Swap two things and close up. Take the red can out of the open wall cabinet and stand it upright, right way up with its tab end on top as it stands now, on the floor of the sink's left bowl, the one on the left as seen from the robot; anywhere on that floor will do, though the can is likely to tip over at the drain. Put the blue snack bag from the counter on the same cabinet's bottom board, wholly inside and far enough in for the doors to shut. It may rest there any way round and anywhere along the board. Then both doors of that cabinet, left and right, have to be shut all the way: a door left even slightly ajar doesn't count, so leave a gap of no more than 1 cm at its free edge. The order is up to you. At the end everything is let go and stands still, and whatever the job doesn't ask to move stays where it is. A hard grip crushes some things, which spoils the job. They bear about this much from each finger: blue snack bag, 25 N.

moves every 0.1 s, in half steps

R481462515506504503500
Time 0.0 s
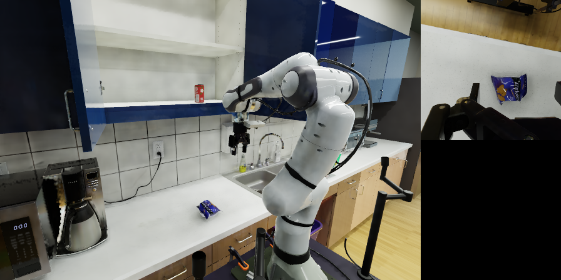C513 R537582504499600491430493429087e576496398

R462424529513506507500
R443388542518510512500
R430366548520514514500
R426358545520516514500
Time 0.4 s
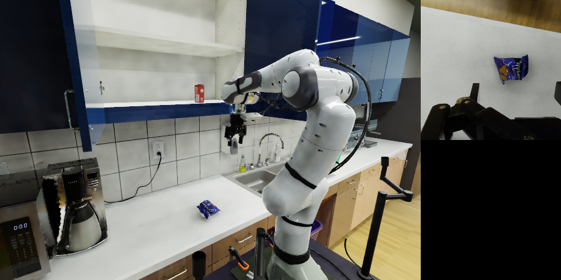C513 R531569511494600501428497431087e576496398

R429360544518516514500
R429362542516514513500
R429364542514514515500
R429366544514514515500
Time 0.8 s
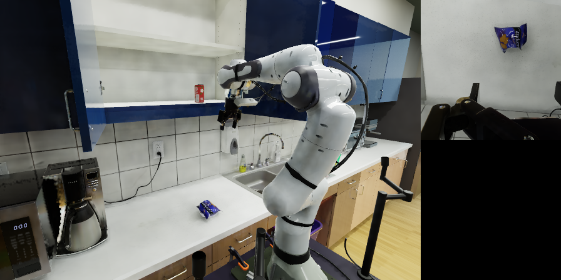C513 R522549517488598513424499435087e575496398

R428368548514516513500
R425370551514516513500
R423372551514516513500
R423372553512514512500
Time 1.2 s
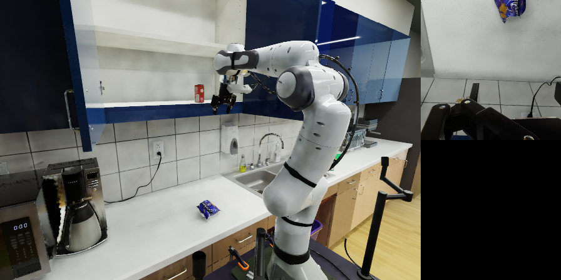C513 R512530524482595525420501440087e572496402

R425370553512514512500
R425370555512514512500
R425368555514514513500
R424370557514514513500
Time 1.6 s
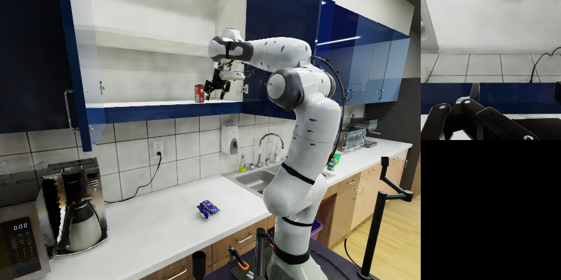C513 R503511531478591535417502445087e567497408

R424370557514514513500
R424370557514514513500
R424370559514514513500
R443408546509510508500
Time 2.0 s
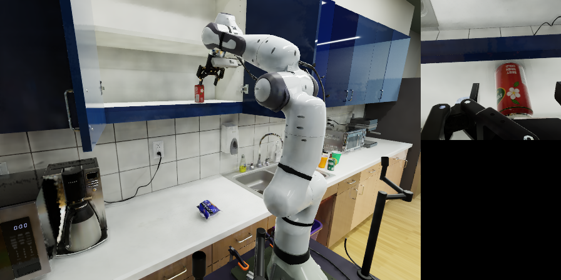C513 R494492537475586545414501449087e560499418

R459446533505508505500
R476478522
R486492512
R491494504
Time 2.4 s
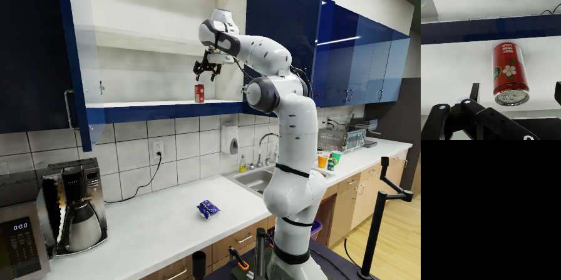C513 R491488541474584547413501451087e555501424

R496494499
R496494501
R496494501
R498496502
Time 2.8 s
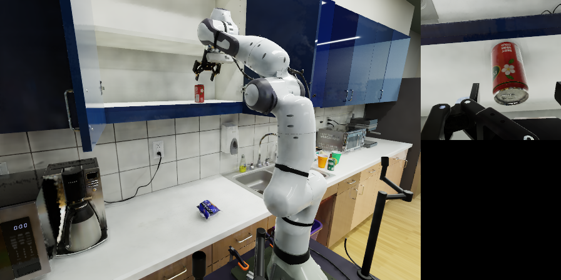C513 R490488541475585547412500452087e554502425

hold
hold
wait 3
R494522511496500499500
R485540526494498497500
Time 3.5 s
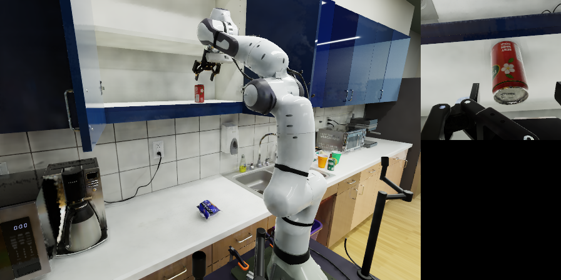C513 R490488541475585546412500452087e553502427

R479552539493498497500
R474552550494500497500
R474544552
R474534552
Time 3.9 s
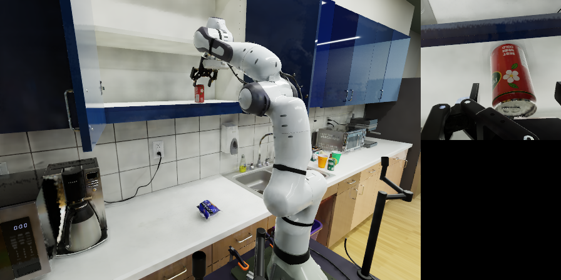C513 R486497547477587543412500452087e550505432

R474526550
R474522550
R482512539504498503460
R489504528504498503460
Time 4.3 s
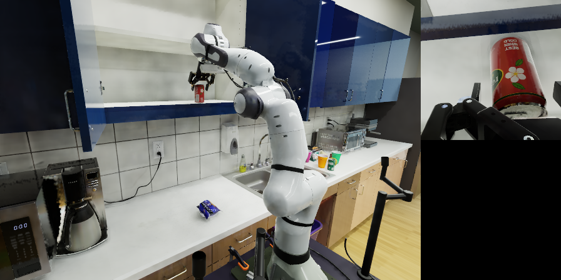C513 R483501552477588543412500453080e547508437

R495496517504498503460
R498490512504498503460
R499490508504498503460
R499492508502498500460
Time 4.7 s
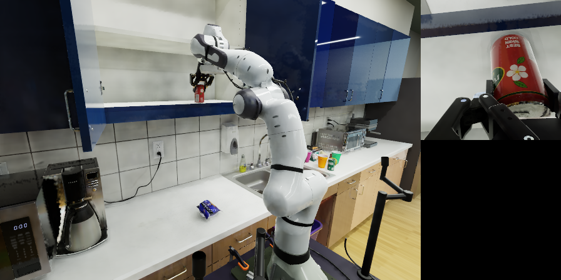C513 R483501553477587543412500453058e546509438

R499492506504498501460
R499494506502498500460e500502502
R502494502
R502494502
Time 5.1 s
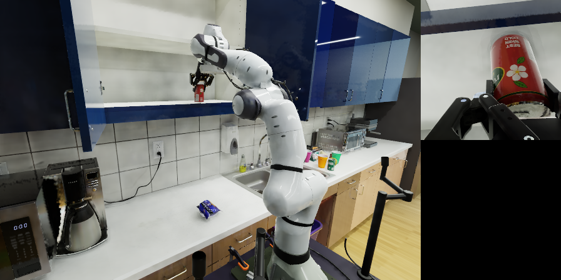C513 R482501554476587543412499453058e546510439

hold
hold
R507488487
R513474476
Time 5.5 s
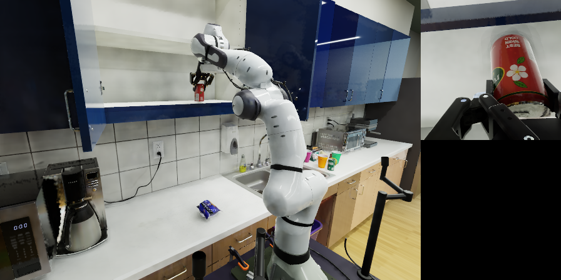C513 R483500554476587544412500452058e546510439

R522458457
R531446443
R528458450
R521474461
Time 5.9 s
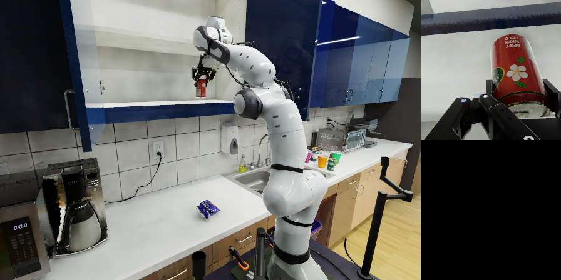C513 R485493549475586544412500452058e547509438

R513490476
R507504487
R504510491
R504510491
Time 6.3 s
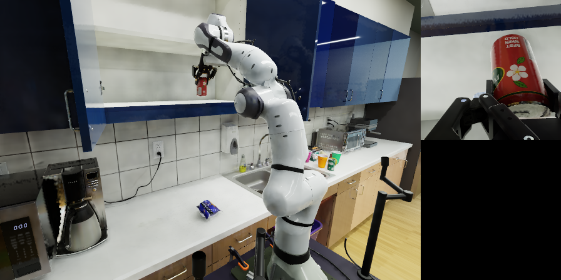C513 R486492548475586544412499452058e547508437

R503508493
R504504491
R504500491
R505498493
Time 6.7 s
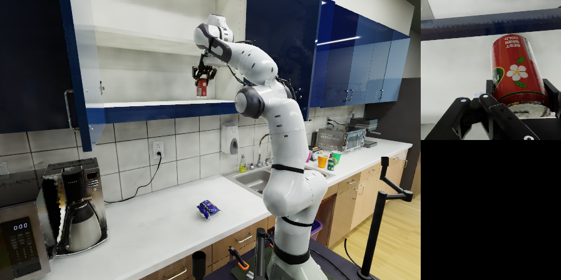C513 R486493547476587543413499452058e548508436

R505498497
hold
R501500506
R499500508
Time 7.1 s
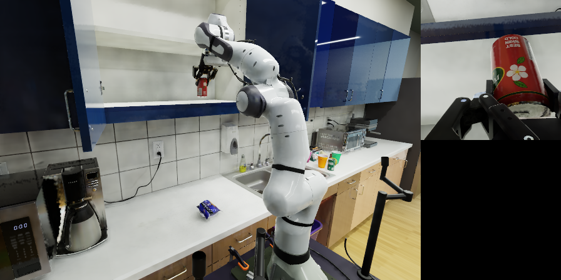C513 R487493546476587542413499452058e549507434

R499500508
R497498507
R497498507
R497496507
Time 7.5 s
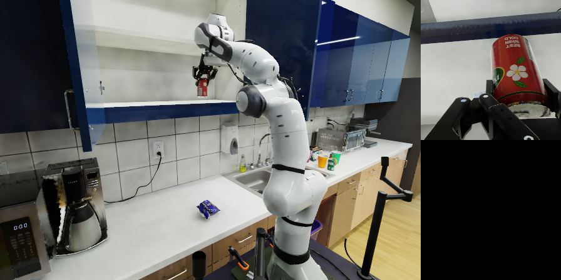C513 R487493546476587543412500452058e548507434

R497498507
R497498506
R497498506
R497500504
hold
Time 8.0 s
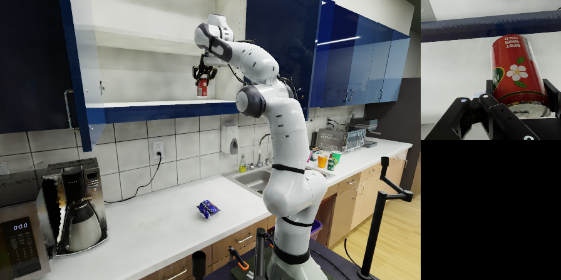C513 R487493546476587543412500452058e548507435

hold
hold
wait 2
R523500484
R546506470
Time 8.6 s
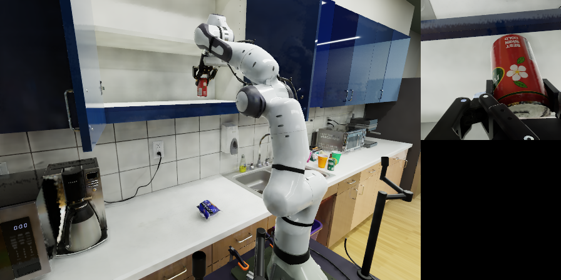C513 R487492547476586544412500452058e549506433

R570514452
R586522435
R593540430496498499490
R592558432496498499490
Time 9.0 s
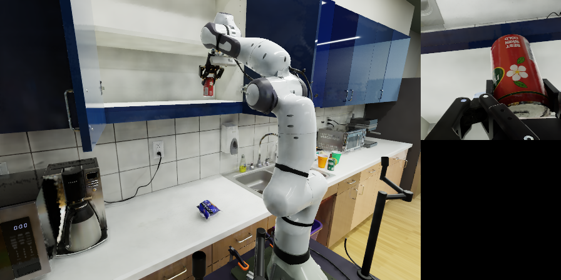C513 R497492544477586546411500455058e556501424

R584582444496500499490
R575598457496500497490
R565610469496502497490
R557614478498502498490
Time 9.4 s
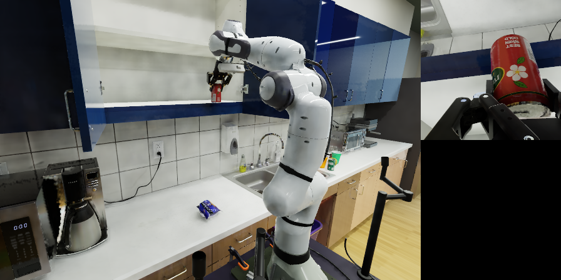C513 R508502542479586546409500458058e565497413

R552612481498504500490
R550610483498504500490
R550606483498506500490
R548602483498506500490
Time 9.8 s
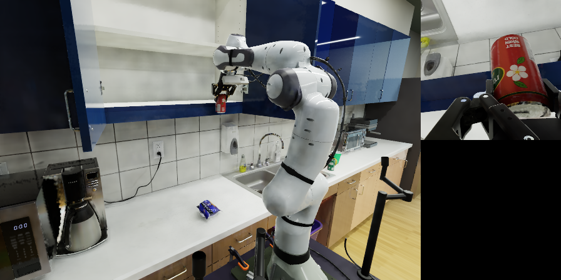C513 R514516545481587546408500462058e569496408

R548600485500508500490
R548600485500508500490
R548600485500510502490
R546600484498510502490
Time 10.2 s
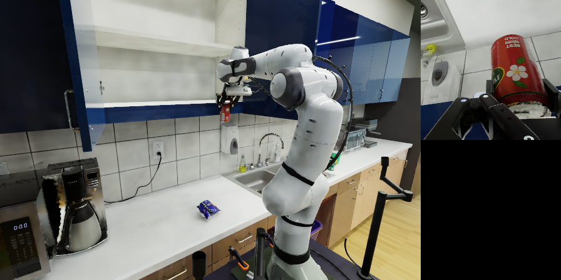C513 R521529547483587547406500466058e571496405

R546598484498510502490
R546598484500510500490
R546596484500510500490
R546596484500510500490
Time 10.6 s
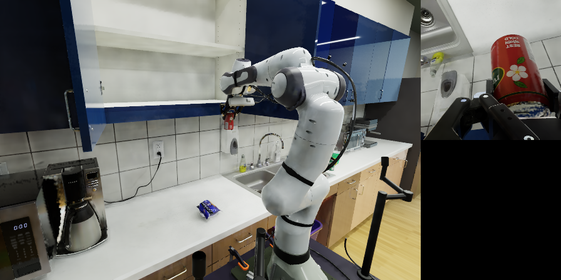C513 R527542550486587548404501471058e572496405

R546596484500510502490
R546594484500510502490
R547596486500510502490
R545596486498510500490
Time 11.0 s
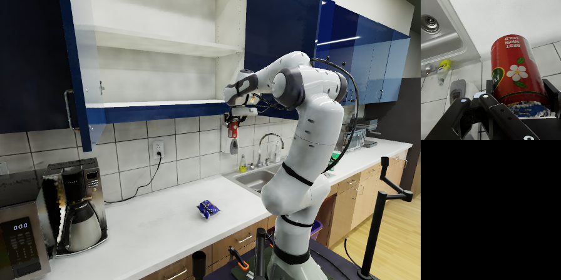C513 R533554552488586549403500476058e572496405

R545596490498510500490
R544596492498510500490
R543598496500510500490
R543598496500512500490
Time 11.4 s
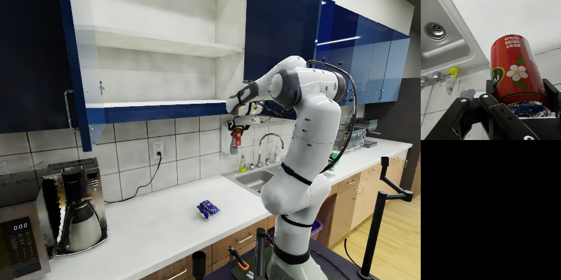C513 R540567554491586550402500481058e571496407

R543598496498512500490
R542598496498512500490
R543596496498510502490
R543596496498510502490
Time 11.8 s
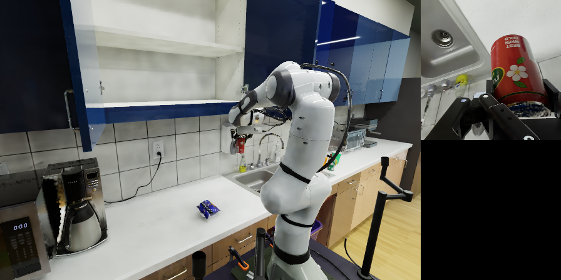C513 R545578556493586550401501486058e570497411

R545594496498510502490
R543594498498512502490
R543592500499512504490
R542592502499512504490
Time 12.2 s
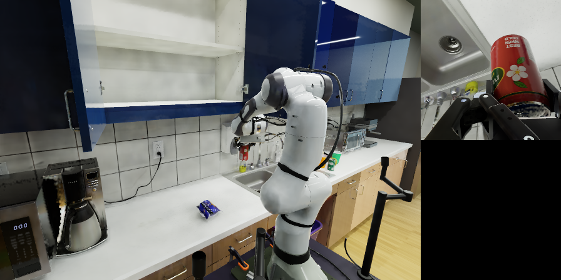C513 R553592560497586550400502492058e568498419

R544592504499512504490
R546590507497512504490
R547588509497512504490
R551584512497510504490
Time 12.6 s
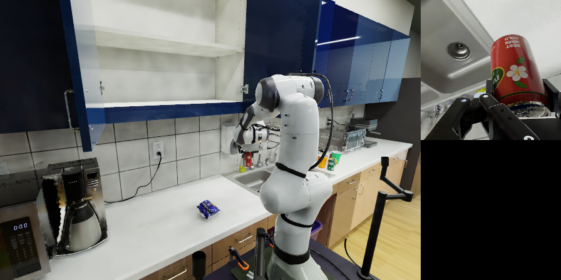C513 R560604563500586551400501498058e565501427

R554580518497508504490
R555576522497508504490
R556574529498508502490
R553572532500506502490
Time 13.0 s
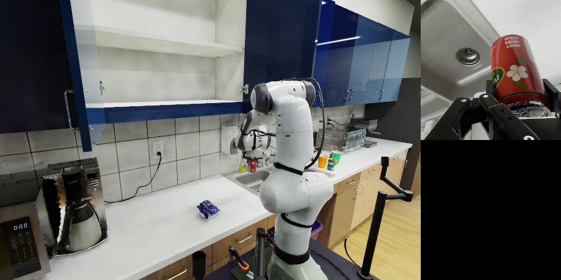C513 R569615567503586550400501504058e563505436

R552570536500506502490
R554568539499506504490
R555566543497506504490
R557562545499506504490
